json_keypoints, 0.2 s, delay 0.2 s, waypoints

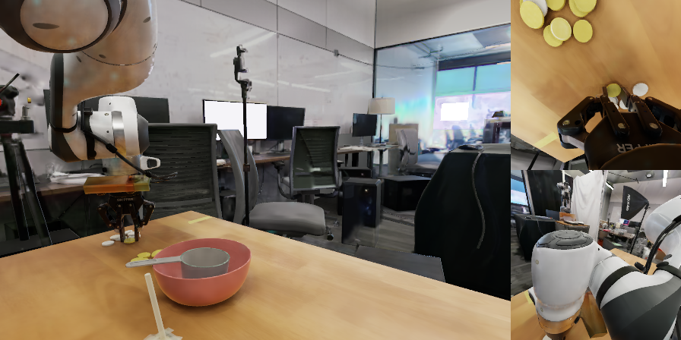R 544 397 16, 5 7 -100, -82 57 0, 27. Camera 260 -366 285, 69 71 -14, 72 -69 -2
{"arm": {"points": [538.9, 388.9, 136.0, 563.5, 383.4, 16.4, 525.1, 410.2, 16.4]}}

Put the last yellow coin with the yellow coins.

{"arm": {"points": [539.4, 321.0, 169.2, 555.8, 315.8, 49.1, 522.8, 331.0, 49.4]}}
